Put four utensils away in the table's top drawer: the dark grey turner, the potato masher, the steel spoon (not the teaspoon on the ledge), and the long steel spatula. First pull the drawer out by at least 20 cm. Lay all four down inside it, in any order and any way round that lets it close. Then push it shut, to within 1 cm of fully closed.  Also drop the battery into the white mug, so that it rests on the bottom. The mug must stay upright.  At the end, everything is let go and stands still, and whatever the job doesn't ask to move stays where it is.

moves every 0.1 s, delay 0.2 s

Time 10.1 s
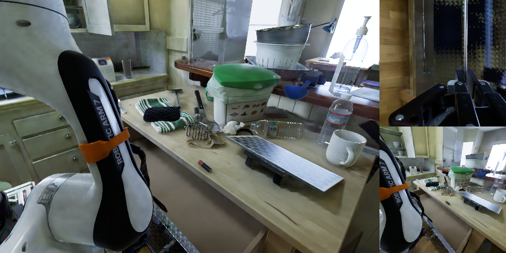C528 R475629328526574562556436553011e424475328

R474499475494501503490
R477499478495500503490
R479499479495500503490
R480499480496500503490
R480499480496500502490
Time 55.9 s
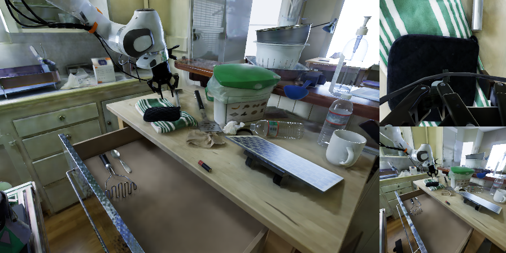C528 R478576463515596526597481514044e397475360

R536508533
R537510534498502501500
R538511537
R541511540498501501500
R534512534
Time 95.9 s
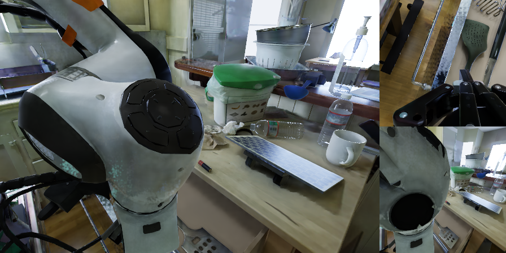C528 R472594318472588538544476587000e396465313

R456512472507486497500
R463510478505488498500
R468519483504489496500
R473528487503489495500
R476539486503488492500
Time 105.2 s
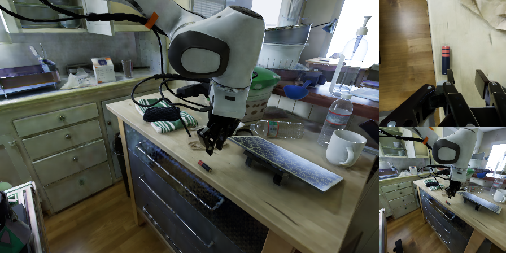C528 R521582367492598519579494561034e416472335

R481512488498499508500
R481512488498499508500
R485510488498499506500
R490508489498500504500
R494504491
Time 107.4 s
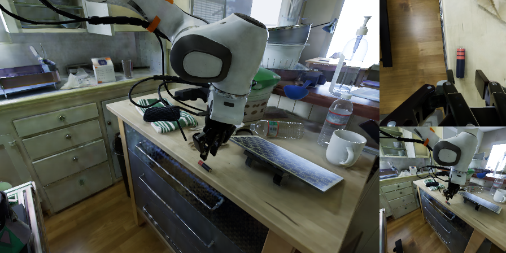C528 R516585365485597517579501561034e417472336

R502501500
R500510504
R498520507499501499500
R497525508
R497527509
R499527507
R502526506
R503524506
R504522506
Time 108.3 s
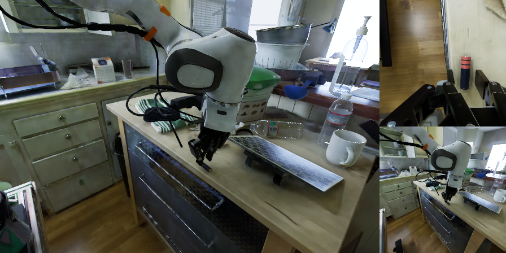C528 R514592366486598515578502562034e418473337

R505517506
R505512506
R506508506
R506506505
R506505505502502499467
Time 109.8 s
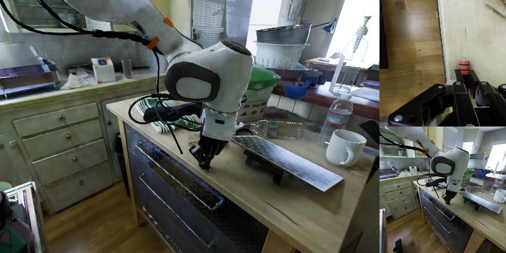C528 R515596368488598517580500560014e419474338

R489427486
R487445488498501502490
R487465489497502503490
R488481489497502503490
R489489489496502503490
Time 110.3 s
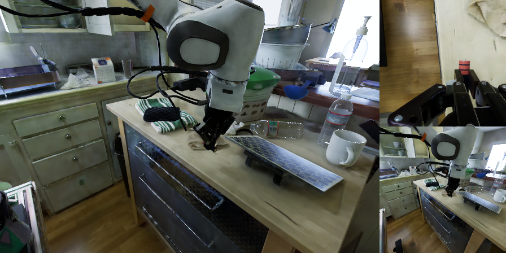C528 R517578367489598519579497562014e414471334

R490491489496501503490
R491491489496501503490
R493490491497501502490
R495490495
R497492498
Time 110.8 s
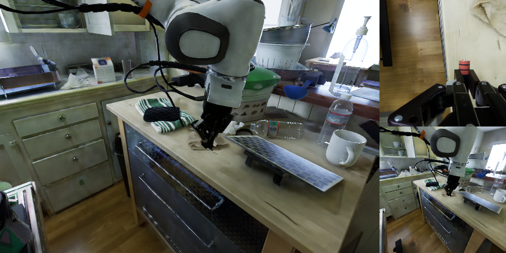C528 R515576365487598516579501561014e413470333

R498496500
hold
R499502501
R500503500
R500503500
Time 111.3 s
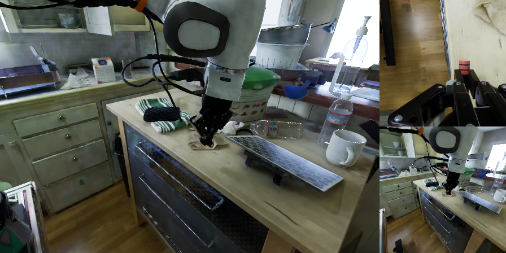C528 R514573364486598516580501560014e411469332

R500503500
R500503500
R500503500
R500503500
R501502500
hold
R502501500
R502501500
R513491501498496494490
R524482501497492489490
R536475503495488484490
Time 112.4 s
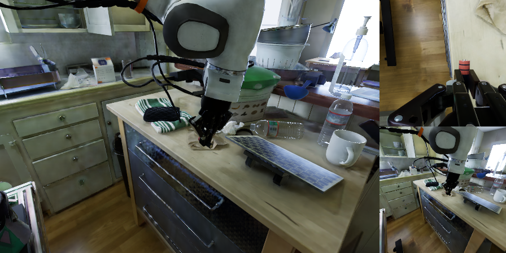C528 R514574364486598515579502561014e411469332

R543471505495485482490
R536475504496487485490
R537479504496486484490
R541483504495485482490
R548486505493483480490
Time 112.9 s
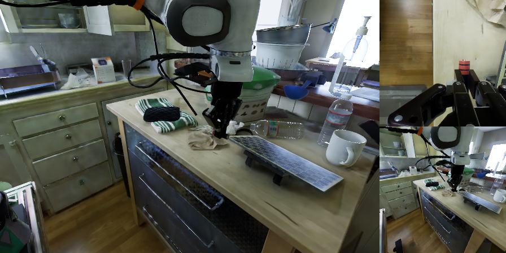C528 R525567365501600508571493570014e411469332

R551488506493482480490
R540493506494486485490
R542496506494486486490
R547497506494486484490
R542498506495488486490
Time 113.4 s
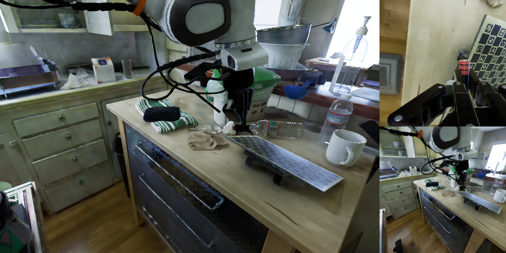C528 R539563366522598503556485582014e412470334

R546498506494487485490
R550498505493486484490
R544497504494488486490
R547498503493487486490
R551497503493486484490
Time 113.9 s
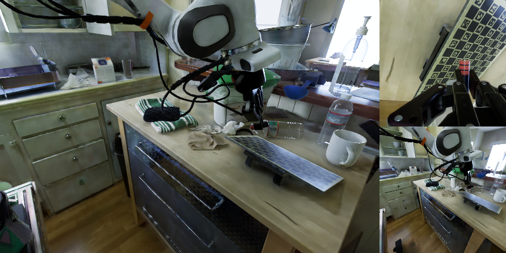C528 R552562368539592502540481590014e416472338

R545497502494488486490
R548498503494487485490
R552498504493486484490
R546497504494488486490
R549498504494487485490
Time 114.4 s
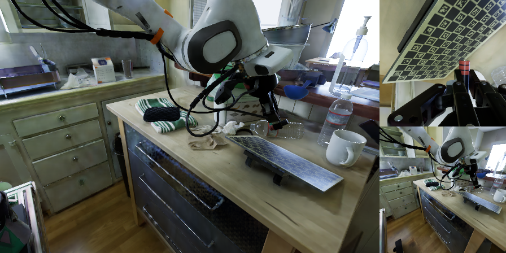C528 R565562370554584503524482595014e422476341

R552497505494486484490
R546497504495488486490
R549498503495488485490
R553497504495487483490
R546497505496489486490
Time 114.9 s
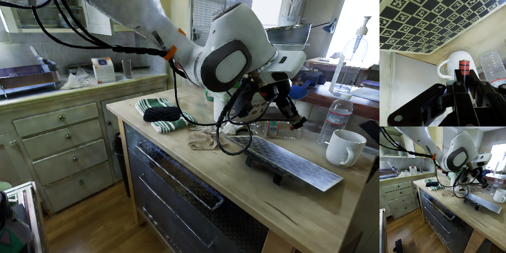C528 R579561371567574506506487599014e430482343

R550498504495488485490
R554497504495487483490
R547495504496489485490
R551497502496489485490
R553497503496489485490
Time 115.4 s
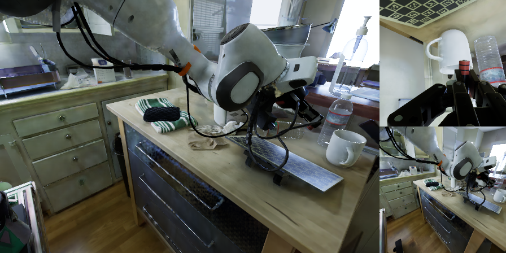C528 R593561374577562512490494599014e440490342

R546496503497491487490
R546497502498494490490
R544498502499497493490
R541497504500498495490
R535498503500499496490
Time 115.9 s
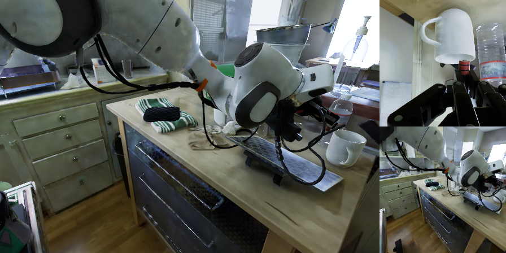C528 R606562375583553518479500598014e450501339

R531499501
R527499498
R524499497
R522499496
R521499496
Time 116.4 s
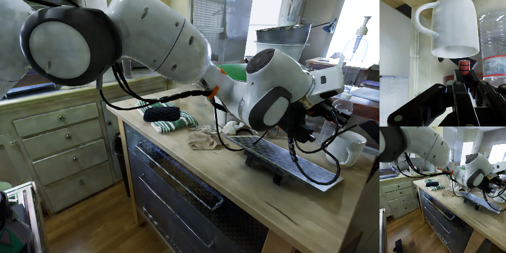C528 R614563378584551518479500598014e456511340

R520499496
R519500496
R517500495
R514499494
R511499493
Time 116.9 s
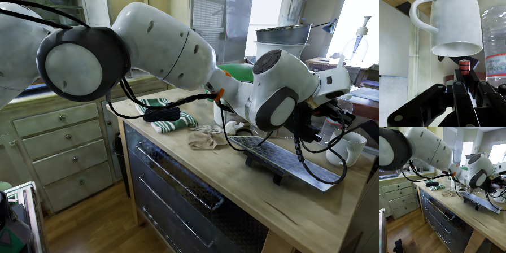C528 R618563379584550518479500598014e458517340

R509498493
R507498493
R507498493
R506498493
R504499495
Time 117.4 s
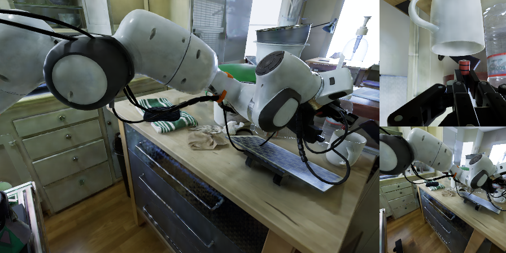C528 R620563379585550518479500598014e459520340

R502500498
hold
R499501503
R499501502
hold
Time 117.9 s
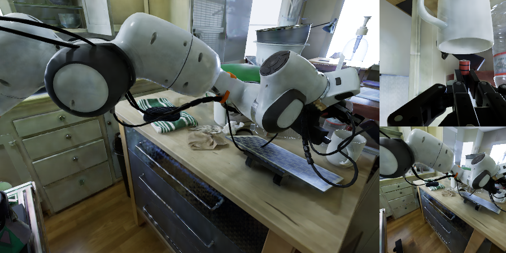C528 R622563377585550518478500598014e460522339

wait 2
R503504503
R508508505
R508512505
R507516504
R505518503
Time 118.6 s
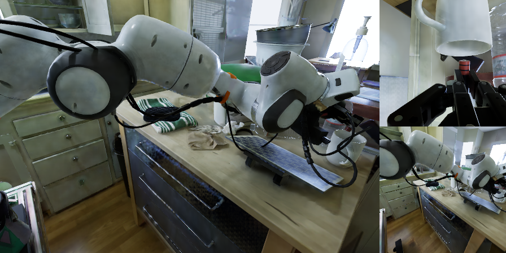C528 R622564378584551519478500598014e460523339

R504518502
R503511502
R502504502
R502499502
R502496502
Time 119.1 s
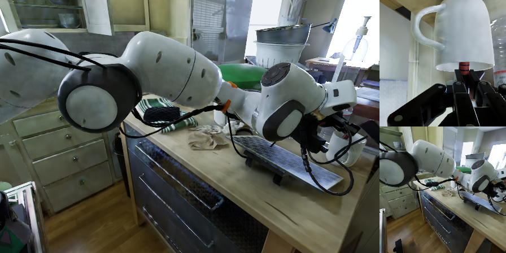C528 R623571378584552518478501598014e462529339

R501496502500500498518
R501497501500500499518
R500499501500500499518
R500500500500500499509
R495485499
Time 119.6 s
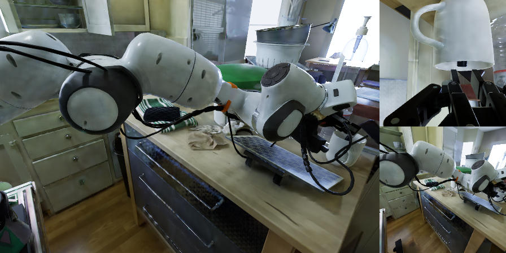C528 R624570379584551519478501598027e462529339

R491470498
R479450495
R468436492
R459437490500500503500
R453443488500501505500
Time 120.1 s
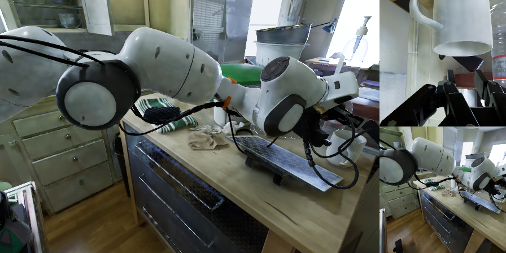C528 R624562379586547519478501597032e461526339

R458467488500501505500
R466488489500501506500
R474503491500501505500
R480509492500501504500
R484508493501501503500
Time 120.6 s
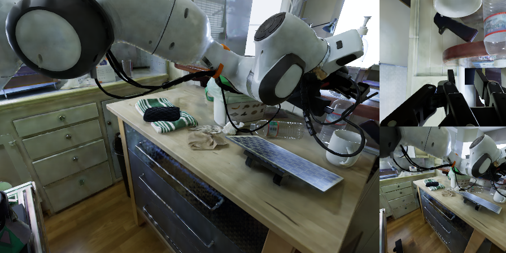C528 R616543378586547519477502597032e454507338

R486504493501501503500
R488504494501501503500
R489507496500501503500
R491512499500500504500
R494515500500500503500
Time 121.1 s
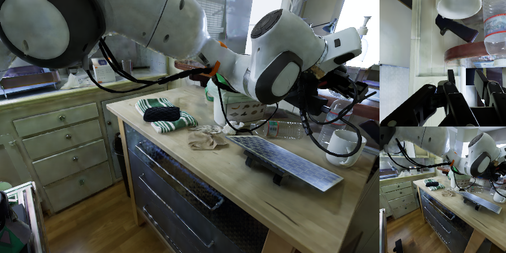C528 R614542376586548519478501598032e452503337

R497514501
R500509501
R502503501
R503498502
R503497502
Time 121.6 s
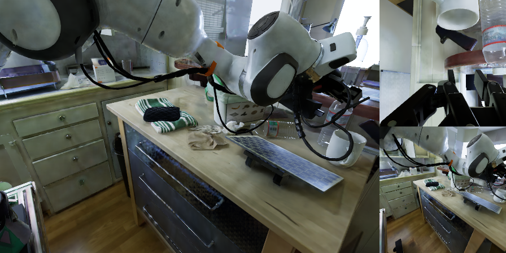C528 R611546376584551519478500598032e450501336

R503497502
R503498501
R503498501
R503498500
R503499500
R503499500
R503501500
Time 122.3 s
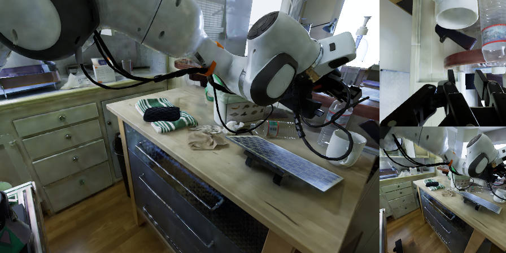C528 R611545376584550519478500598032e450501336

R502501500
R502502500
R502502500
R502502500
R502502500
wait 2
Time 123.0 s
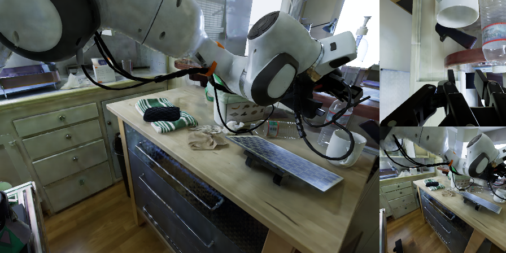C528 R611545376585550519478500598032e451501336

hold
hold
hold
hold
hold
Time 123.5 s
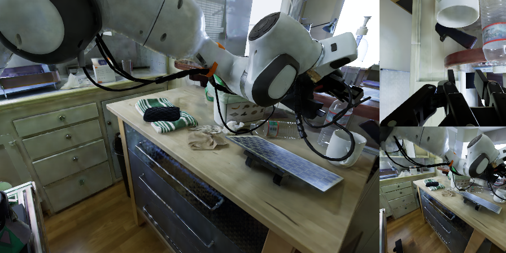C528 R612545376585550519478500598032e451502336

hold
hold
hold
hold
hold
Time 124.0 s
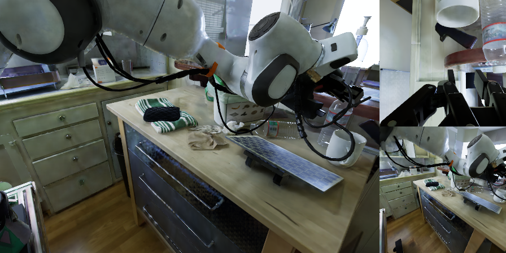C528 R612545376585550519478500598032e451502336

hold
hold
hold
hold
hold
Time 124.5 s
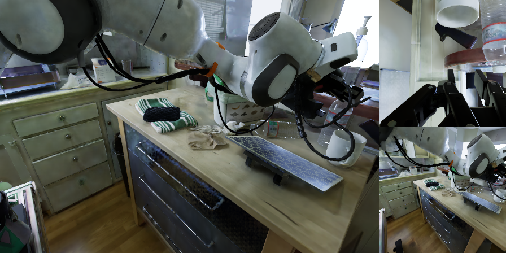C528 R612545376585550519478500598032e451502336

done
